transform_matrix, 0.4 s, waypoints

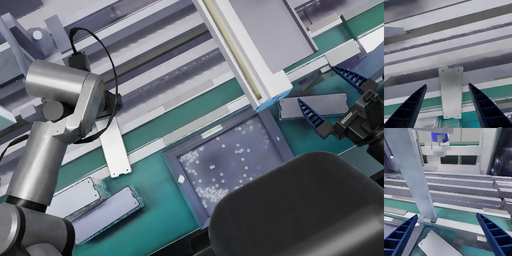R 241 -321 129, 93 25 -27, 26 -97 -3, 102. L 428 138 66, 0 -1 -100, -19 -98 1, 73. Camera 146 45 1145, 14 -8 -99, -47 -88 0
right matrix: 0.265 0.256 0.930 0.241 0.044 -0.966 0.254 -0.321 0.963 -0.026 -0.267 0.129; gripper: 0.102
left matrix: 0.982 -0.187 0.002 0.428 -0.187 -0.982 -0.009 0.138 0.004 0.008 -1.000 0.066; gripper: 0.073

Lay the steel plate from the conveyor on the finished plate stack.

left matrix: 0.983 -0.178 -0.034 0.434 -0.178 -0.984 0.005 0.127 -0.034 0.001 -0.999 0.052; gripper: 0.072
